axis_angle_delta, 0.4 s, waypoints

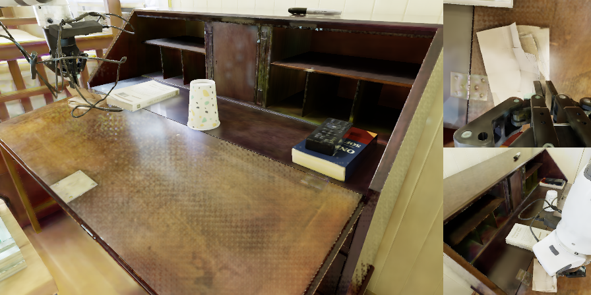R 389 252 60, 4 1 -100, -98 -17 -4, 9. Camera 66 -669 302, 65 59 -48, 68 -74 0

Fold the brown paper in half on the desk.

position: -0.2 -0.3 -2.3; rotation: 0.33 -0.71 -0.62 2.9; gripper: 0.0
